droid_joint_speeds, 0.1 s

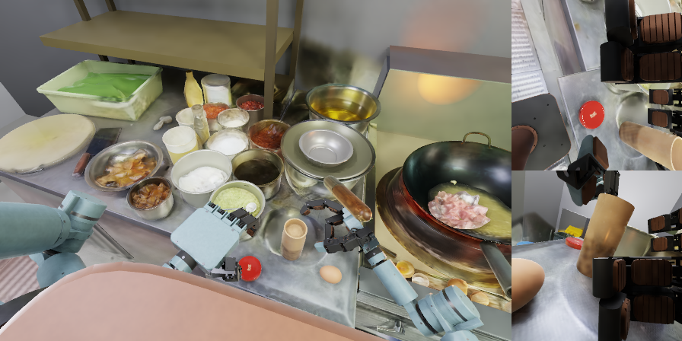R joints 123 -83 -120 -51 -31 -31 113, 407 -29 102, -54 77 -34, -84 -50 22, 87, tips -75 -60 117, -97 -158 118, -76 -174 114, -14 -81 60, 6 -92 53. L joints -120 -77 11 129 62 -94 113, 288 137 140, 6 -4 -100, 100 6 5, 73, tips -75 69 112, -88 152 115, -65 166 113, -12 83 61, 8 91 52. Torso joints 145. Base. Head 18 46. Camera 57 17 671, 66 21 -72, 31 -95 0

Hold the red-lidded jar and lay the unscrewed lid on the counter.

[0.00, 0.00, 0.00, 0.00, 0.00, 0.00, 0.00, 0.37, 0.000, 0.000, 0.000, 0.000, 0.000, 0.000, 0.000, 0.000, 0.000, 0.000, 0.000, 0.000, 0.000, 0.000, 0.000, -0.02, 0.02, -0.01, 0.08, -0.01, -0.03, 0.02, 0.48, 0.000, 0.000, 0.000, 0.000, 0.000, 0.000, 0.000, 0.000, 0.000, 0.000, 0.000, 0.000, 0.000, 0.000, 0.000, 0.000, 0.000, 0.000, 0.00, 0.00, 0.00]
